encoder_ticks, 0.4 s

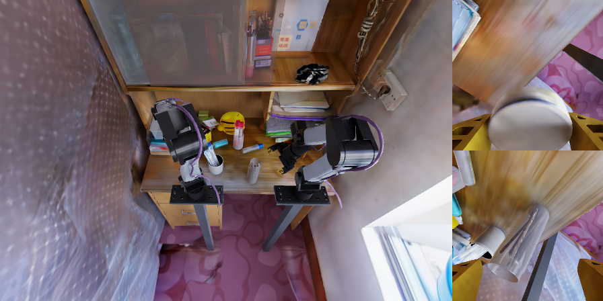R joints 3 72 18 -24 -26 62, 171 -128 171, 16 45 -88, -80 -46 -38, 77. L joints 27 76 45 -59 -1 76, 173 300 242, -1 1 -100, -75 -66 0, 56. Camera -364 90 965, 60 0 -80, 1 -100 0
2079,2870,2251,1774,1752,2752,77,2356,2911,2558,1376,2042,2907,56

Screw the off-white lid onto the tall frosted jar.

2011,3007,2267,1849,1597,2763,82,2137,2808,2483,1364,2079,2659,49
